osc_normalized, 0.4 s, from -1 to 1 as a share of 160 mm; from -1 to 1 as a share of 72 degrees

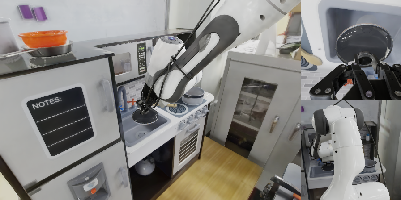R 709 71 70, 40 2 -91, -8 100 -1, 31. Camera 238 455 458, 65 -58 -49, -68 -74 -3

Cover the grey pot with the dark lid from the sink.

[-0.060, -0.515, 0.210, 0.004, 0.000, -0.103, 1.00]
